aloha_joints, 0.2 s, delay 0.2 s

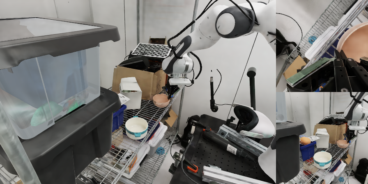R joints -22 47 -7 -98 18 146 1, 592 -305 55, 6 8 -100, 69 71 10, 3. Camera 219 621 650, 50 -72 -49, -82 -57 0
[-0.380, 0.823, -0.126, -1.713, 0.322, 2.541, 0.026, 0.04]

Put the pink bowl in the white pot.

[-0.313, 0.653, -0.134, -1.868, 0.304, 2.526, 0.043, 0.00]
